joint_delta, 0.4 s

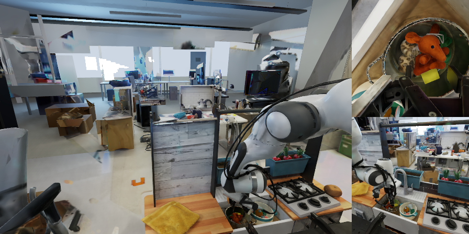R joints 13 69 -8 -96 23 164 35, 596 38 -24, 1 0 -100, 74 68 1, 55. Camera -41 463 711, 95 -13 -28, -14 -99 0

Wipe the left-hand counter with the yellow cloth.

R544329490361456472457499
